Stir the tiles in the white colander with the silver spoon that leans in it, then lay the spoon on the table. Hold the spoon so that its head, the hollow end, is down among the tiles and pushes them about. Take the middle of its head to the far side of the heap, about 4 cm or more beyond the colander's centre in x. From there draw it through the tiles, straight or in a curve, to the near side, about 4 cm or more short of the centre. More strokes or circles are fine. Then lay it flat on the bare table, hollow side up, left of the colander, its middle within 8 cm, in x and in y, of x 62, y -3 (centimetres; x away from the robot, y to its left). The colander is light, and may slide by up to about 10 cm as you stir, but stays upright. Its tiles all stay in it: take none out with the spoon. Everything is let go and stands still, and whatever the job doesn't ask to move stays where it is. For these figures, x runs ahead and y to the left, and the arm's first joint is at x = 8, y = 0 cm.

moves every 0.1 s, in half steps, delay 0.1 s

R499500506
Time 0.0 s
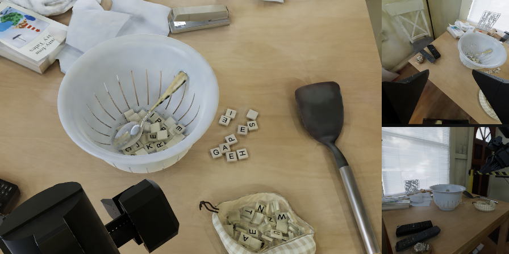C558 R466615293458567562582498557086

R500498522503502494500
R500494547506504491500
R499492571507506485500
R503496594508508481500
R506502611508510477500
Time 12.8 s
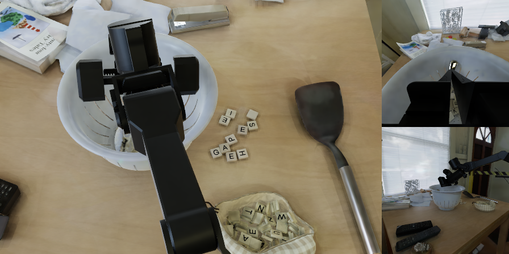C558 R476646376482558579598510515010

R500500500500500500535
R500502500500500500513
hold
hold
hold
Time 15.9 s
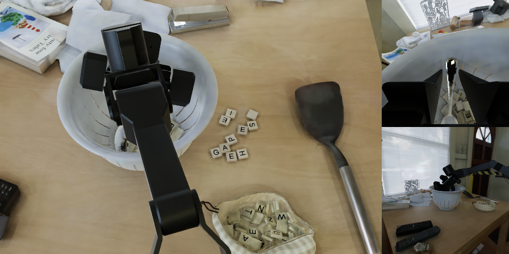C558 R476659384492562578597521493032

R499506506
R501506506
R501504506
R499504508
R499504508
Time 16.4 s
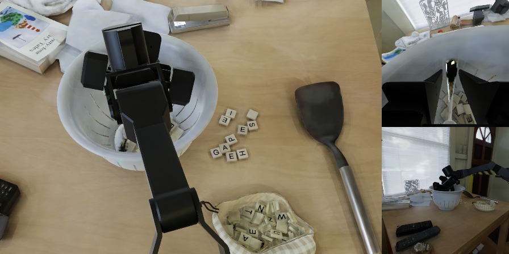C558 R476660386492562578597522493032

R497504506
hold
hold
hold
hold
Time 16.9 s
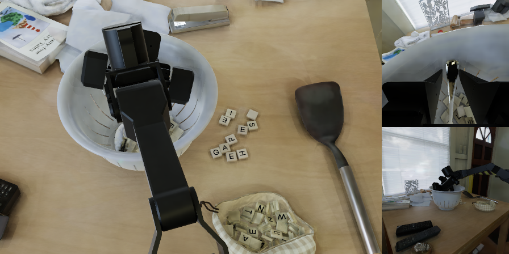C558 R476660386492562578597522493032

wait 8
R500502498500500502495
R502500498500500502495
R500502500500500500495
R500498502500500500495
R502498500500500500495
R500500500500500500495
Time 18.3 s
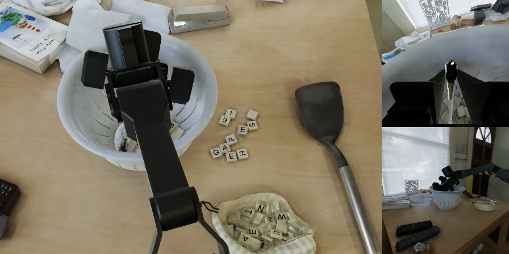C558 R476660386491562578597522493022

R500502500500500500495
R500500500500500500495
R498500500500500500508
hold
hold
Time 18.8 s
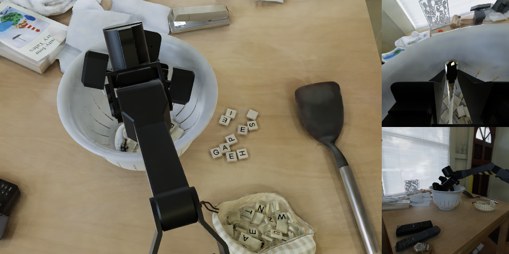C558 R476661386491562578597522493021

hold
R502474490505496495500
R505448483510492490500
R501440470519486485500
R501442462525480484500
R496456453525478486500
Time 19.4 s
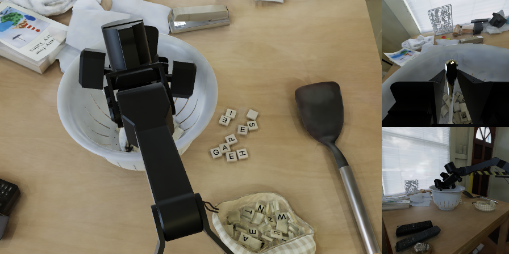C558 R476650381489554584599514504021

R495456450523480486500
R497464459514488490500
R496474467505494493500
R497480473501496494500
R498482475499498496500
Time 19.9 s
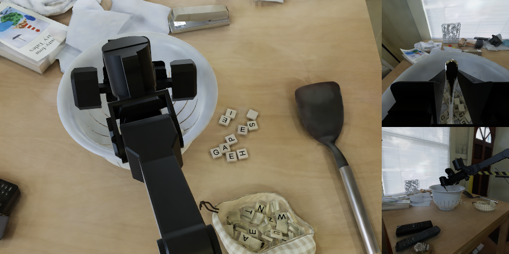C558 R475642373483546587599506516021

R500484478497498495500
R500484478
R500486480498498498500
R500488480496498497500
R500488480497500495500
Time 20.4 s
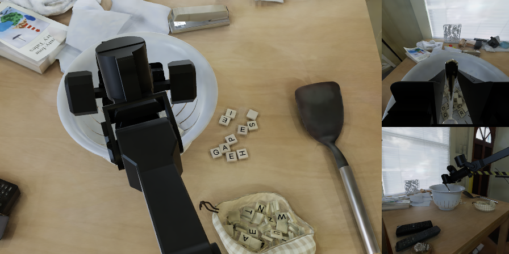C558 R475637367483548586598503517021

R500486478497500495500
R500484478497498495500
R500484478
R500482476496498497500
R502484476
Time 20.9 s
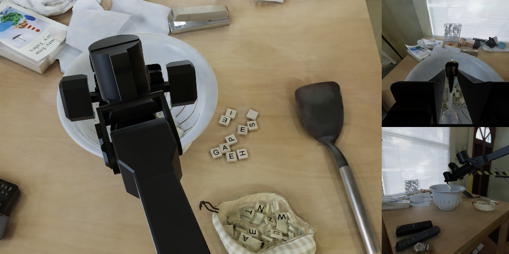C558 R475633362484550585598500518021

R500484478496498497500
R500484478
R501490486
R501496494
R500500498
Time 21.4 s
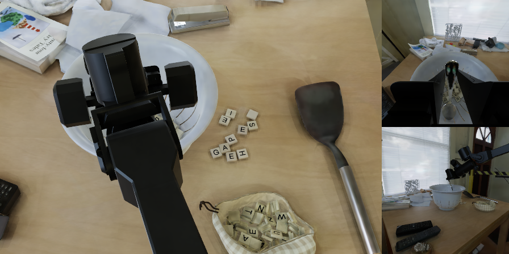C558 R475630358484552584598500519021

hold
hold
R498502512502498498490
R498502524506498499490
R497500530508496499490
R497498530508496499481
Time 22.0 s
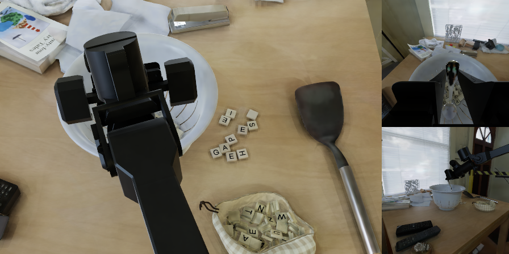C558 R475630362483549585598498520019

R495498530508496499481
R497500528510496502482
R495502528510496502490
R495502530508496501490
R495500528508496499490
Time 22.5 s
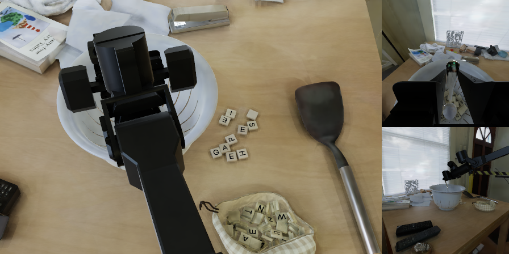C558 R474631369480543588597497523018

R495502528508498499490
R495504530508498499490
R495504528506498501490
R493504527506496501490
R495506528508496501490
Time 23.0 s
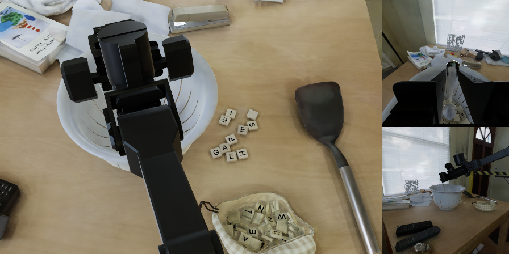C558 R473632375478538590597496525018

R495506526506498499490
R493506525506498499490
R493506527
R494508523504498501490
R492506521
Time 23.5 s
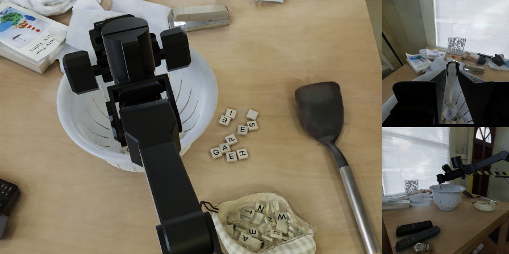C558 R471635382476534591596495527018

R493510525504498501490
R492508519
R492510519
R490510521
R493508517
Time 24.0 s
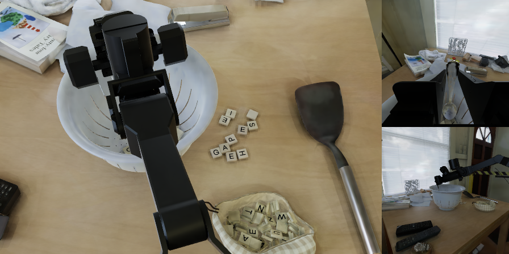C558 R470637387475532591596495528018

R491514515
R493520515
R494516511
R501514496
R507514485498500500490
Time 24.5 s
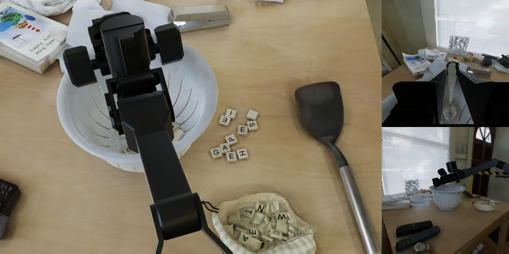C558 R468641389475532591596495528018

R509518483496500499490
R510512479494500497490
R513510476494500497490
R513508476
R513510476496500499490
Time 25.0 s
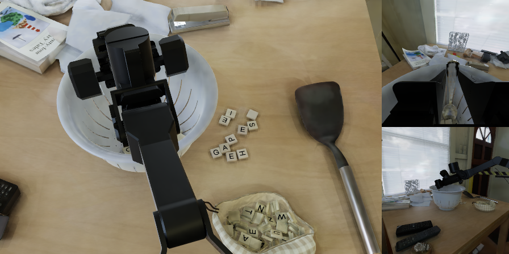C558 R471644384476536590596494528018

R513506476494500499490
R511506475
R513504474496500499490
R513504474
R511504474496498497490
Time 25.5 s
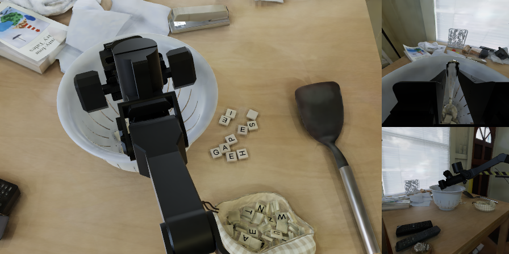C558 R474645378476539589596494528018

R513504474
R513500474
R511498475498500500490
R513500474
R513498472
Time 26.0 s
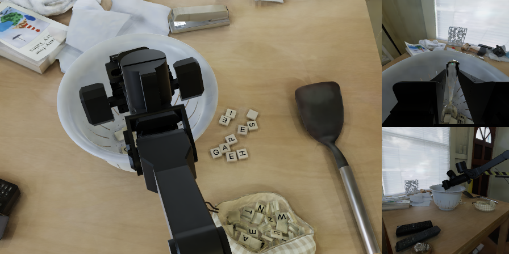C558 R477645372476541588595494529018

R511496474498500500490
R511494475
R513492476
R511490475
R507482483498500500490
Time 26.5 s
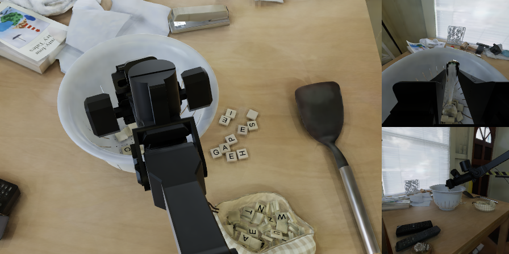C558 R480642365476542588596494529018

R504476491
R495460503
R490450512
R480424498
R473404481498502500490
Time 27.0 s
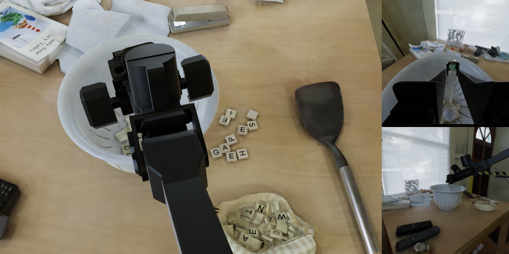C558 R479632365476543587595494530018

R463396469496502499490
R457394466496502499490
R451406459494504499490
R441412453492506501490
R447434458494504501490
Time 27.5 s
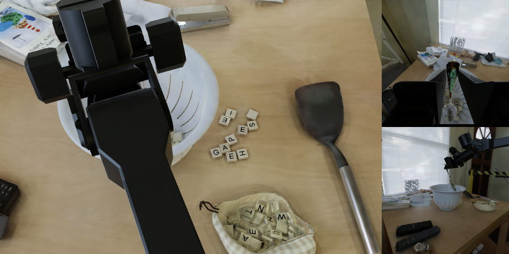C558 R467607356479547586596494527018

R457458466494502499490
R477484482
R489492492
R494496497
R493496495
